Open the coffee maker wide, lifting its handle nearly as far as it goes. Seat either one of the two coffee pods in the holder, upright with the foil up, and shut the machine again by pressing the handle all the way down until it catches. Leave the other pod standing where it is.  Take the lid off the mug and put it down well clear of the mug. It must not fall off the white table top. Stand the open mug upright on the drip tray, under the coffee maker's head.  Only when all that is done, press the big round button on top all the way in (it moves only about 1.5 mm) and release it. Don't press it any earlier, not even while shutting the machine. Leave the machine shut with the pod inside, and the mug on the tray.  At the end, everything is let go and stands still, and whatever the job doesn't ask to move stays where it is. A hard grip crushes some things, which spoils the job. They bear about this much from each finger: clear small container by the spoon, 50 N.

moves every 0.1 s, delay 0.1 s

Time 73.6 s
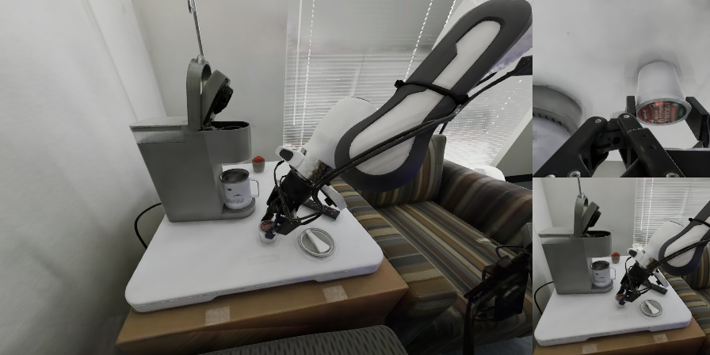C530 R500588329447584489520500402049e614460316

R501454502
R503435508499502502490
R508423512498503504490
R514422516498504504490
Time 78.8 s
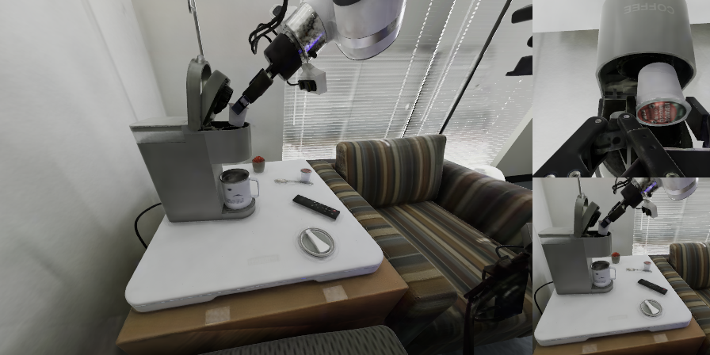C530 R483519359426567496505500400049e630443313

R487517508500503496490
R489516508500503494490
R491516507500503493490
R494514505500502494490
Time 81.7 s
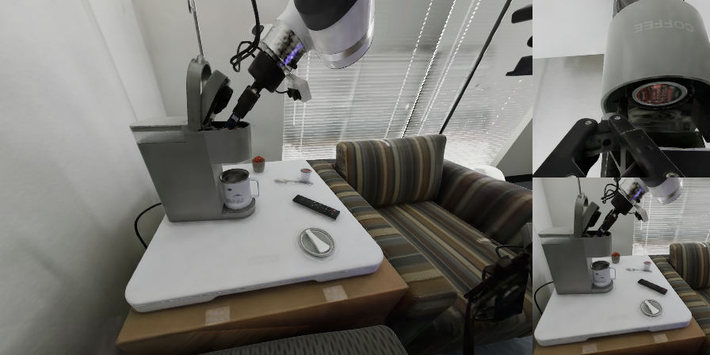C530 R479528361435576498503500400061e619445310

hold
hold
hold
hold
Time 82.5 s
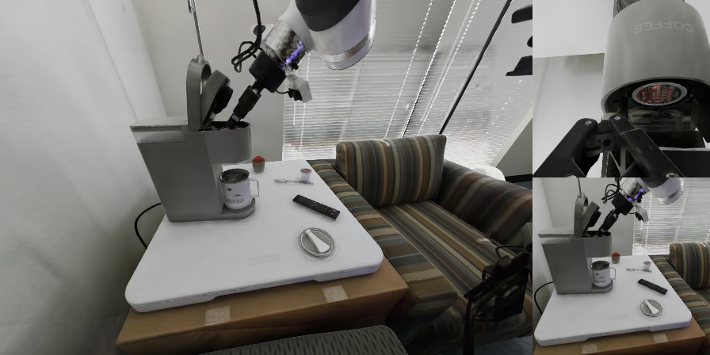C530 R479527361434575498502500400061e620444310

R541433499501499491488
R527426495501499489463
R512423491500500489472
R491425489499501490460
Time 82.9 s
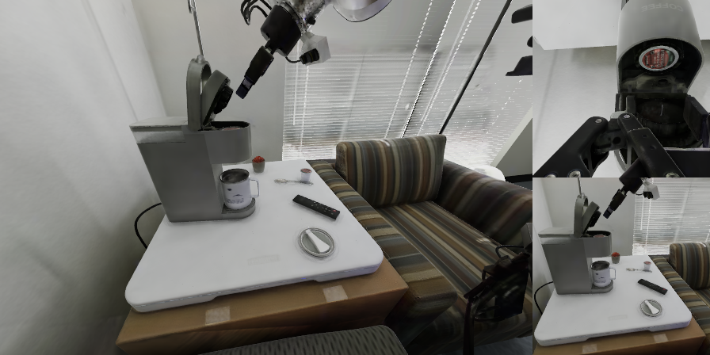C530 R487508363437578499503501400044e626435306

R475426490499501492461
R462442493498501494470
R456459497498501496479
R454472501499501497488
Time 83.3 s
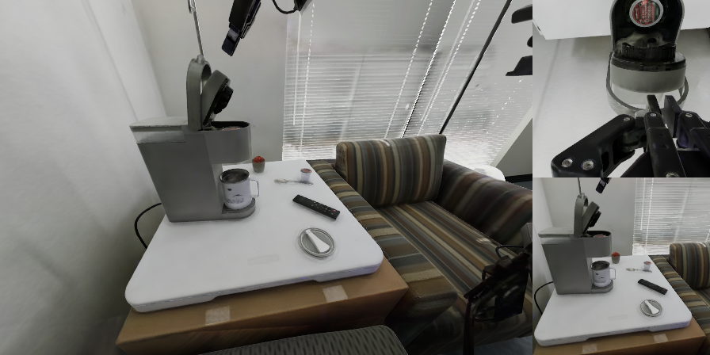C530 R481488360442582499503501400007e621430299

R464485503
R461494505
R459500505
R457501505
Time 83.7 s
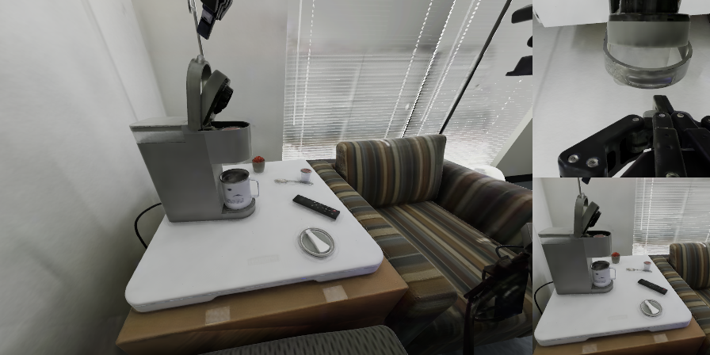C530 R470483359444583500503502400000e610435299

R465501503
R471505502
R478508503
R483509503
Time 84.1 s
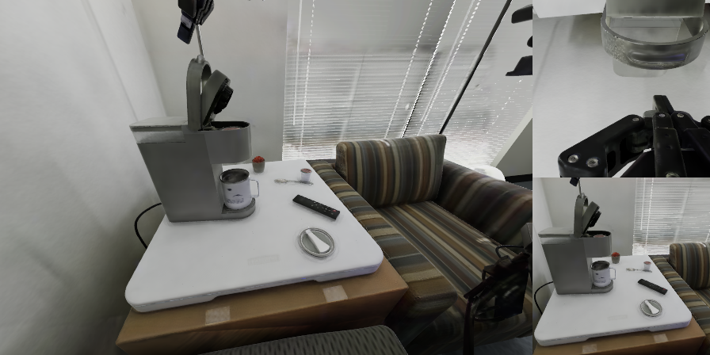C530 R461485360443582499503501400000e601443299

R489510502
R494510501
R498508500
R500507500
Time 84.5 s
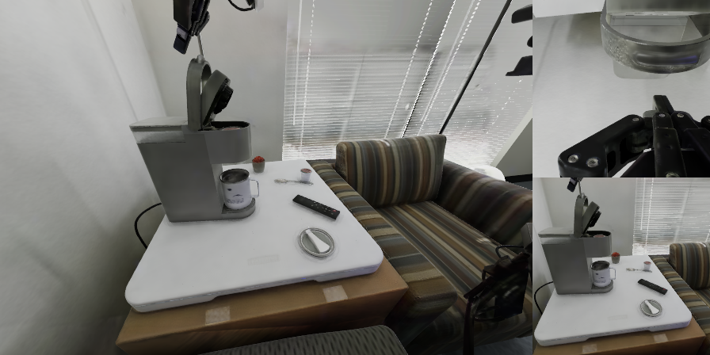C530 R458489360443582498503500400000e597448300

R500506500
R500507499
R500507499
R501505499
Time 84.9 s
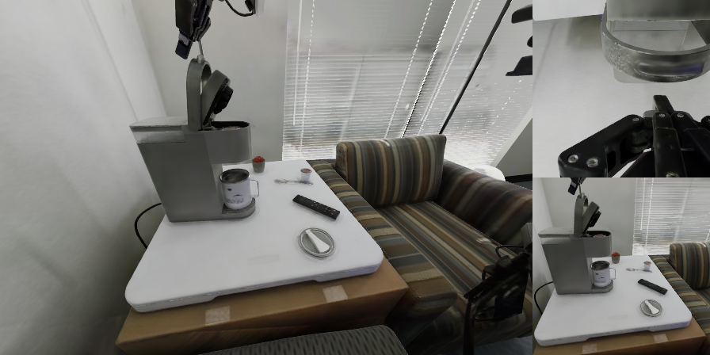C530 R458491361444583498503500400000e597448300

R501503499
hold
hold
hold
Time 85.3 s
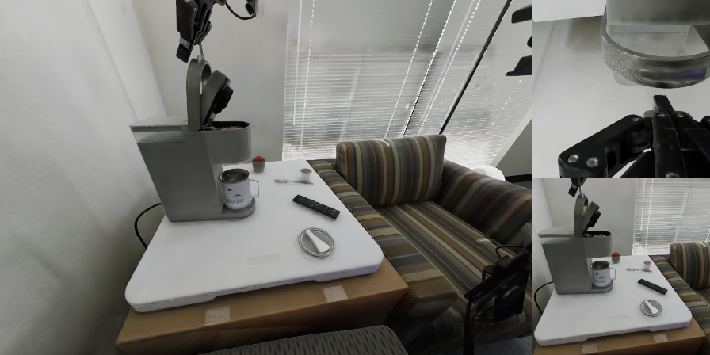C530 R458493361444583498503500400000e597448300

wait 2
R501499498
R501498498
R501498498
R501497498
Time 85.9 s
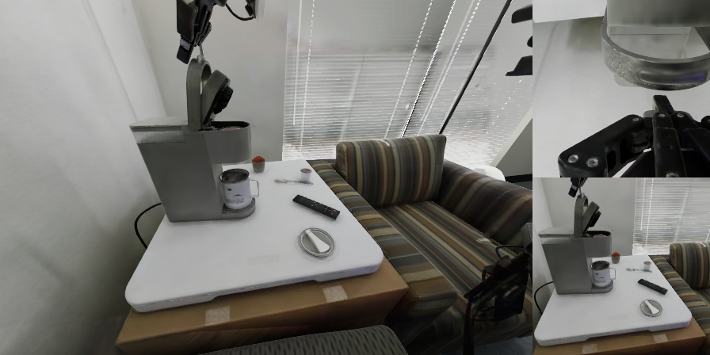C530 R458493361444583498503500400000e597448300

R501498498
hold
hold
hold
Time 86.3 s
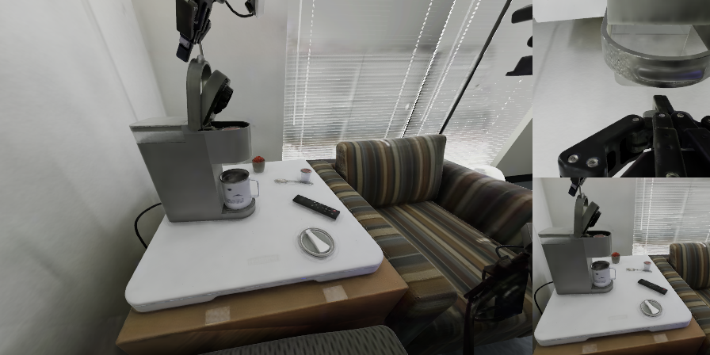C530 R458492360444583499503501400000e597448300

hold
hold
hold
hold
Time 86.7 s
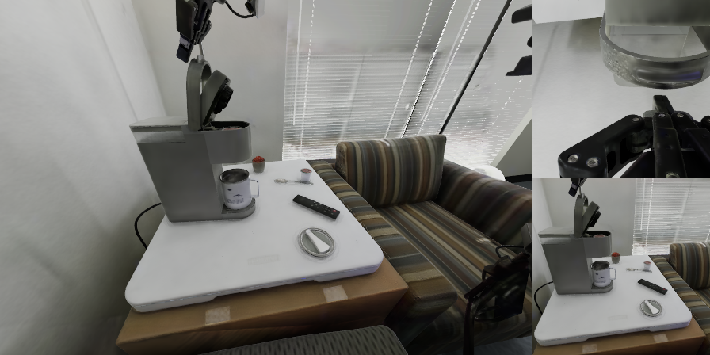C530 R458493360444583499503500400000e598447300

R512500501499500499500
R524500501500500498500
R535503502500500494500
R542505501501499491500
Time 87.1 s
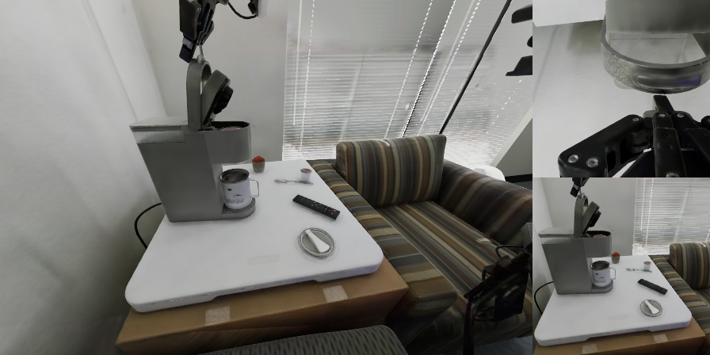C530 R461493361445584499502500400000e599446300

R544506498501499490500
R545508496500498488500
R546511495500498487500
R545513495500498487500
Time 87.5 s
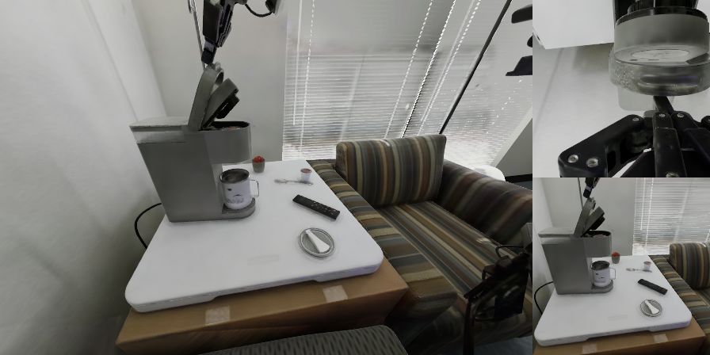C530 R472495362452588499501500400000e605440300

R533510495500498491500
R527513495500498492500
R523514494500498492500
R520515494500498492500
